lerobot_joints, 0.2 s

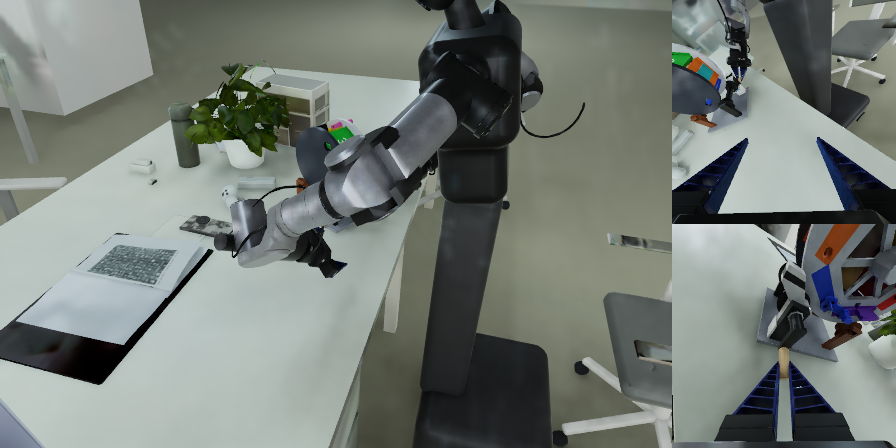R joints 30 -42 13 -95 -139 35 109, 221 -238 41, 65 63 -43, 75 -43 50, 14. L joints -38 72 -59 -69 140 84 -115, 239 249 144, -37 -77 -52, -72 59 -37, 102. Camera -52 1177 834, 25 -80 -54, -96 -29 0
{"right_j1.pos": 29.5, "right_j2.pos": -42.4, "right_j3.pos": 12.6, "right_j4.pos": -94.9, "right_j5.pos": -139.1, "right_j6.pos": 34.7, "right_j7.pos": 109.5, "right_grip.pos": 14, "left_j1.pos": -38.2, "left_j2.pos": 71.6, "left_j3.pos": -59.1, "left_j4.pos": -69.3, "left_j5.pos": 140.1, "left_j6.pos": 84.0, "left_j7.pos": -115.0, "left_grip.pos": 99}

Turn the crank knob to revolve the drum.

{"right_j1.pos": 30.6, "right_j2.pos": -42.0, "right_j3.pos": 12.6, "right_j4.pos": -95.8, "right_j5.pos": -139.0, "right_j6.pos": 34.3, "right_j7.pos": 109.1, "right_grip.pos": 0, "left_j1.pos": -38.2, "left_j2.pos": 71.6, "left_j3.pos": -59.1, "left_j4.pos": -69.3, "left_j5.pos": 140.1, "left_j6.pos": 84.0, "left_j7.pos": -115.0, "left_grip.pos": 100}
